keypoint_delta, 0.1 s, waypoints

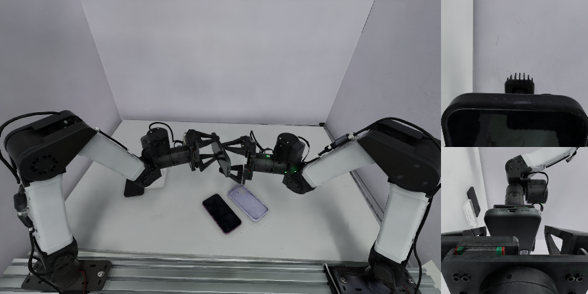R 20 445 466, -99 0 14, 0 -100 1, 99. L -10 447 520, 94 2 34, 1 -100 1, 75. Camera 652, 1 65 76, 100 -2 0

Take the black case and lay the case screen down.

R498501500503501509501501510 L500500500499523499501474501
